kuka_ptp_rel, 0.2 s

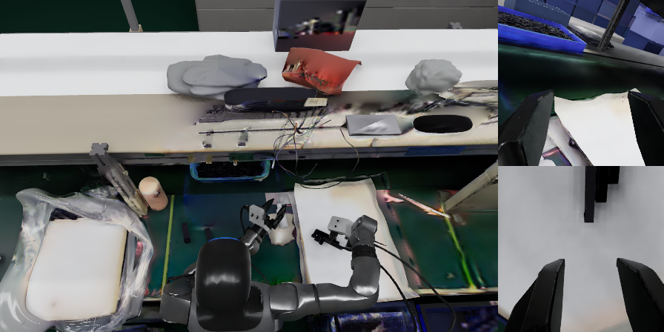R joints -4 -96 7 11 17 19 75, 186 -386 106, -1 -1 -100, 86 -51 0, 32. L joints -44 2 -54 6 -44 -3 33, 316 -155 152, 79 -62 5, -58 -71 39, 49. Camera -96 -29 1101, 51 -3 -86, -4 -100 1

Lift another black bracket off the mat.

R: PTP_REL {A1 1.07, A2 -0.37, A3 -0.66, A4 -0.31, A5 0.60, A6 0.04, A7 -0.46}
R: GRIP(32.8)
L: GRIP(49.9)
